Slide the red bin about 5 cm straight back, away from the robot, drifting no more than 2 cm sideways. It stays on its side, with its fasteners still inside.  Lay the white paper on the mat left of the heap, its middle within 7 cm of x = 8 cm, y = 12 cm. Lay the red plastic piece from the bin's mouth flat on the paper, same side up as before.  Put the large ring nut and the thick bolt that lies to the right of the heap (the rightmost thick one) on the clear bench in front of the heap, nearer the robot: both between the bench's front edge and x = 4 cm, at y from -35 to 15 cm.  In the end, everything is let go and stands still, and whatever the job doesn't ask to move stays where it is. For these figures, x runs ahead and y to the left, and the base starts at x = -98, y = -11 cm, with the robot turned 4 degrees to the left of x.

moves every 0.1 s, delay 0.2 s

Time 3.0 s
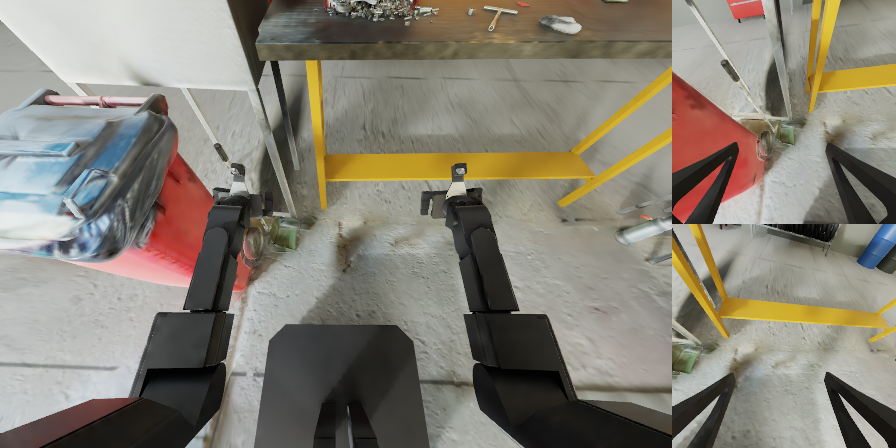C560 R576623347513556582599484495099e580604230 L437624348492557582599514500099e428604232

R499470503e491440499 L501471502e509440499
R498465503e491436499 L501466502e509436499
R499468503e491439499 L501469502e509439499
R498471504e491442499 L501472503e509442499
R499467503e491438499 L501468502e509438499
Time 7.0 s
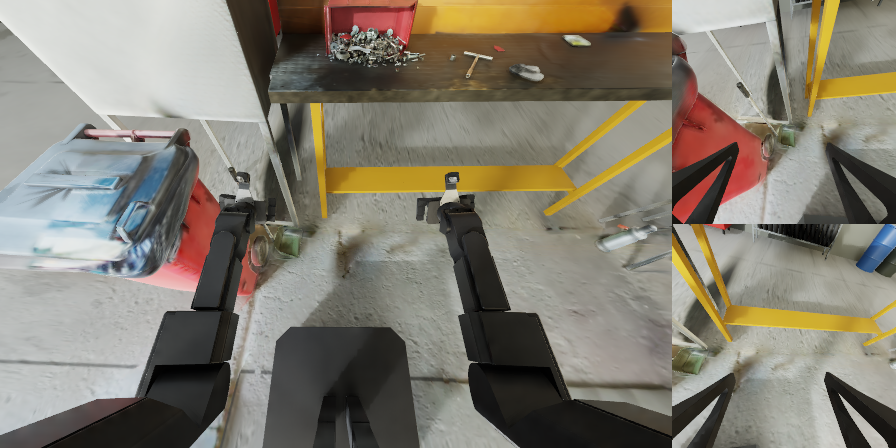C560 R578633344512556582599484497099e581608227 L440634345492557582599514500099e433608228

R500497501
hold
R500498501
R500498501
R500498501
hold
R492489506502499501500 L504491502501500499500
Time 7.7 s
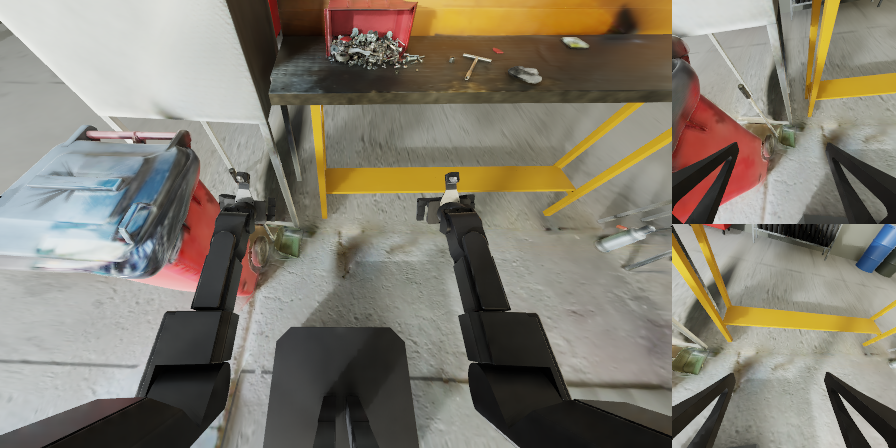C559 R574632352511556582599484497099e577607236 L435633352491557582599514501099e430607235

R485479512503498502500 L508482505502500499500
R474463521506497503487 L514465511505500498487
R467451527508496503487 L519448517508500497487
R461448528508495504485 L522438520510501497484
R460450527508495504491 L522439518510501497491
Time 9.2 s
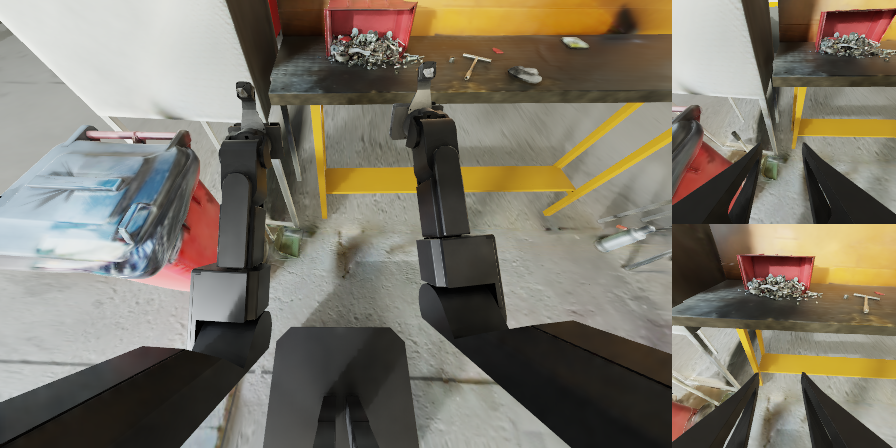C559 R535578383492531595600500509043e559599270 L456581368495537593600500505042e444605258

R490498503 L501486501
R491501501 L500490500
R494502500 L499491499
R494502500 L499491499
R494502500 L499491500
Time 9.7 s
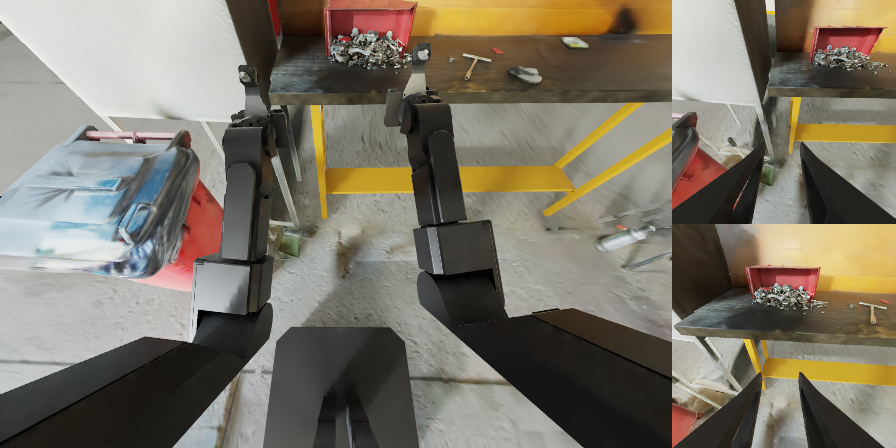C559 R533575386490530595599500510040e559597274 L459578369497536593600500504040e444604261

R494502500 L499493500
R496501500 L499496500
R498499500 L500497500
hold
hold
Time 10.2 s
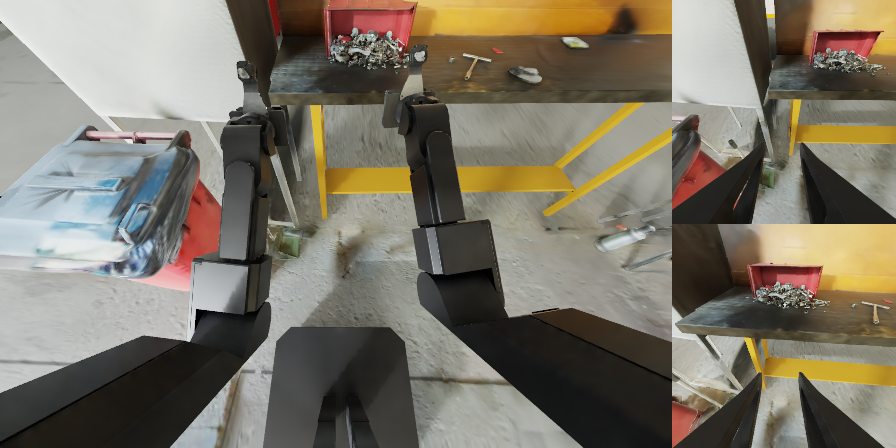C559 R532575386489531595599500511040e559597275 L459576369496534594600501504040e444603262

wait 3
B505499500
B509497500
B514495499
B518494499
B519493500
B520493500
B519493500
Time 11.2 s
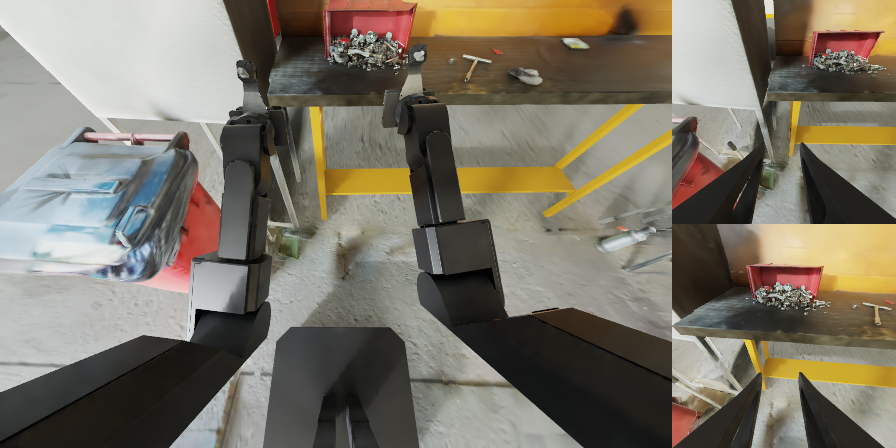C559 R536576384491531595600500510040e561598273 L463577369498534594600501502040e446604262

B519493500
B519493500
B519493500
B519493500
B519493500
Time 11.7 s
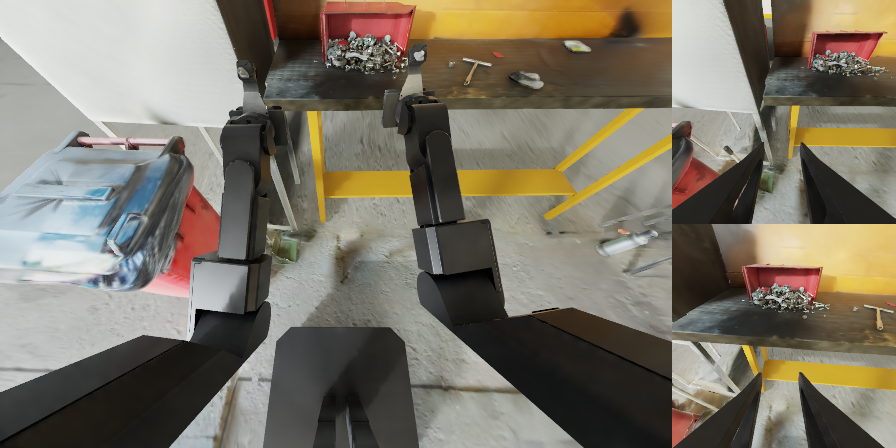C560 R535573385490531595599500511040e562595274 L462574369497534594600501503040e446601262

B519493500
B519493500
B520493500
B520492500
B520492500
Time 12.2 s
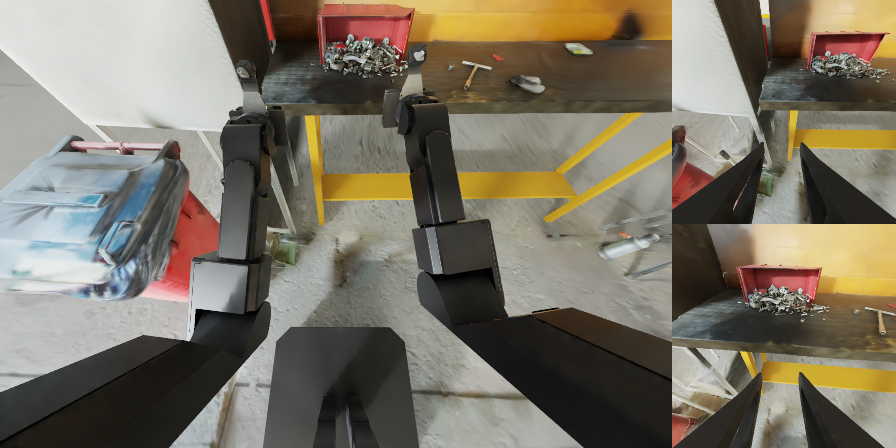C559 R535574384489531595599500511040e562595273 L462574368497534594600501503040e447602260

B519492500
B519493500
B519493500
B519493500
B519493500
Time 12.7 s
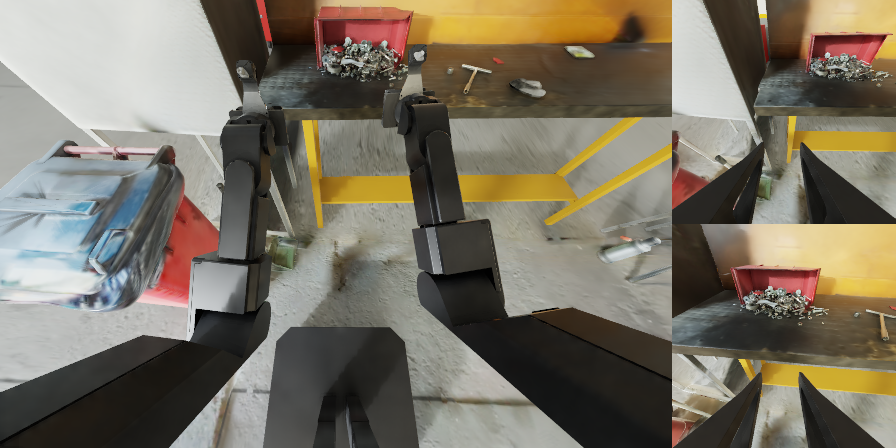C560 R534576381489531595599500511040e561597270 L461576365497534594600501503040e445604257

B519493500
B519493500
B519493500
B520493500
B520493500
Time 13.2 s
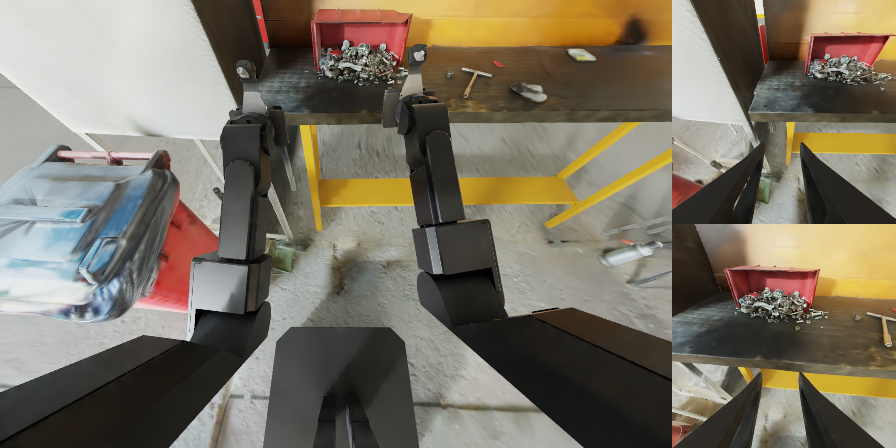C560 R537572382490531595599500511040e564594271 L464573366497534594600501503040e448600259

B520493500
B519493500
B519493500
B519493500
B519493500
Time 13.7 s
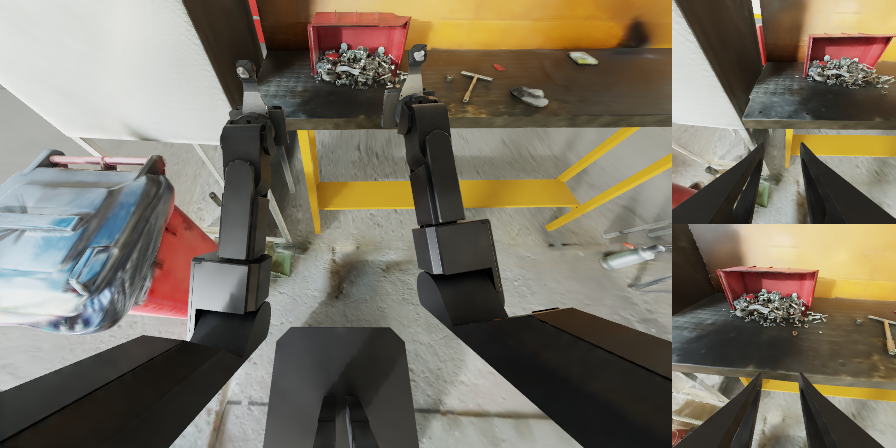C559 R540574383490531595599500511040e566596272 L467575367497534594600501503040e450602260

B519492500
B519492500
B519492500
B519493500
B520493500
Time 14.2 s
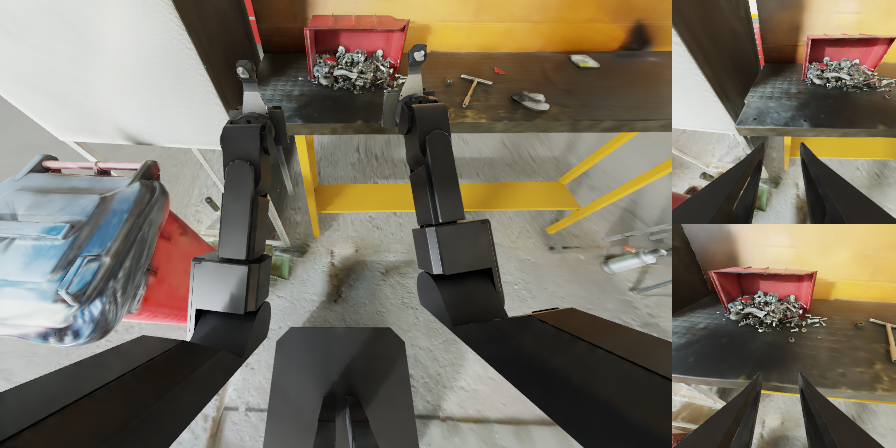C559 R534571387490531595599500511040e561593276 L461572371497534594600501503040e445599264

B520493500
B520493500
B519493500
B519493500
B519493500
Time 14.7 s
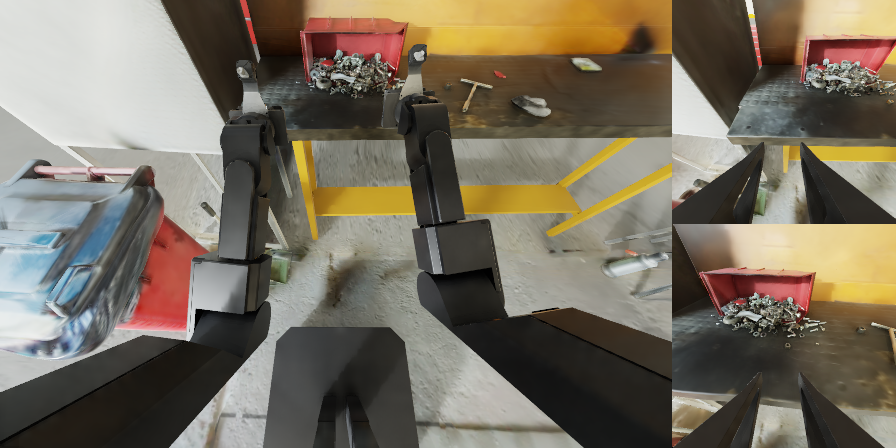C561 R536574382490531595599500511040e562596271 L463575366497534594600501503040e447602258

B519493500
B519493500
B519493500
B519493500
B519493500
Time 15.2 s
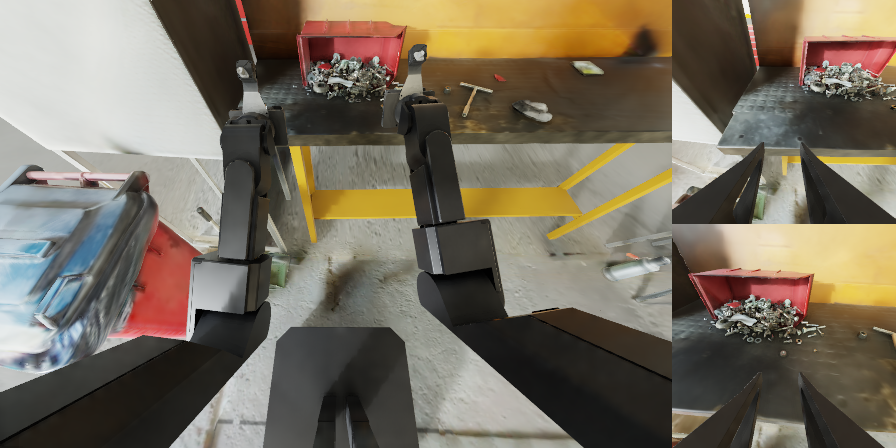C560 R535573383489531594599500512040e562595272 L462574366496534594600501504040e447601258

B520492500
B520492500
B520492500
B520493500
B519493500
